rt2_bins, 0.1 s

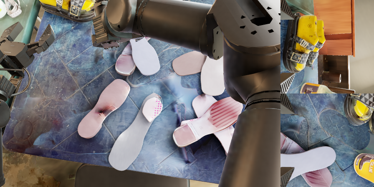R 557 -17 76, 36 15 -92, 21 -98 -8, 108. L 585 246 165, 96 -12 -26, -13 -99 -1, 108. Camera 158 -195 703, 31 14 -94, 4 -99 -14

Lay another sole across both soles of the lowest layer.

0 139 124 127 130 122 134 1 128 128 128 128 128 128 0
